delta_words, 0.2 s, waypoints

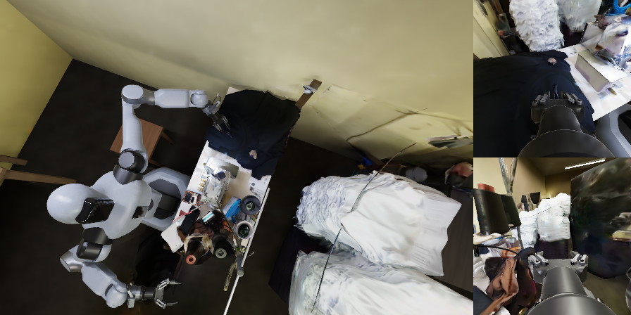R -304 1307 -470, 95 29 -9, -10 2 -100, 90. L -66 1457 451, 50 74 -45, -67 1 -74, 38. Camera 1549, 0 98 18, 100 0 0

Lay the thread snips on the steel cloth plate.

L right 2 away 1 tipaway 0 open 1
